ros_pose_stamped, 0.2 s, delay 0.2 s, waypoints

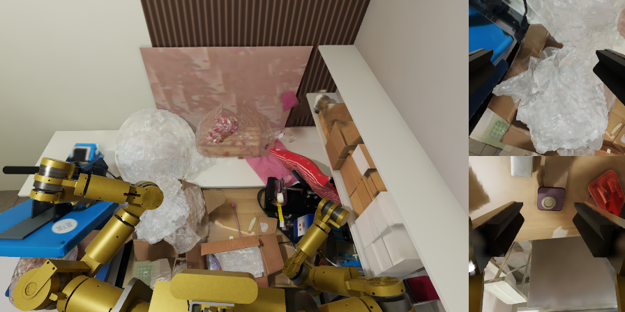R 277 -379 55, -31 -3 -95, -1 -100 4, 51. L 398 477 414, 54 3 -84, 53 -79 31, 91. Camera -102 -38 1292, 63 4 -77, 6 -100 1
right_pose: {position: {x: 0.2769, y: -0.3792, z: 0.0555}, orientation: {x: 0.987, y: -0.010, z: -0.158, w: 0.017}}
right_gripper: {position: 0.0515}
left_pose: {position: {x: 0.3977, y: 0.4769, z: 0.4137}, orientation: {x: 0.906, y: 0.316, z: 0.272, w: 0.078}}
left_gripper: {position: 0.0910}

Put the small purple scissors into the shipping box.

right_pose: {position: {x: 0.2645, y: -0.3807, z: 0.0252}, orientation: {x: 0.987, y: -0.034, z: -0.156, w: 0.014}}
right_gripper: {position: 0.0519}
left_pose: {position: {x: 0.3978, y: 0.4768, z: 0.4133}, orientation: {x: 0.906, y: 0.316, z: 0.271, w: 0.078}}
